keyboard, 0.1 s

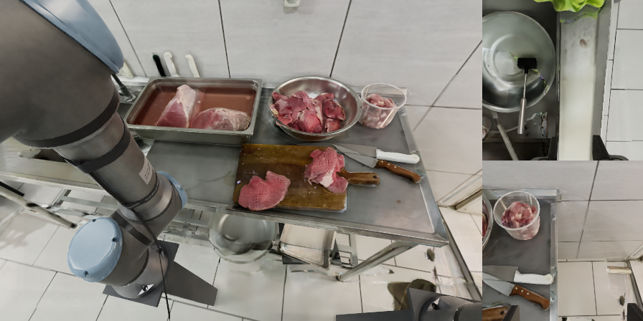R 544 234 322, 11 86 49, 98 0 -21, 87. L -628 412 474, -12 99 1, -16 0 -99, 32. Camera 919, -8 81 59, 100 10 0

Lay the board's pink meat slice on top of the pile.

R> a21 f13 w14 k1 q2 L> r1
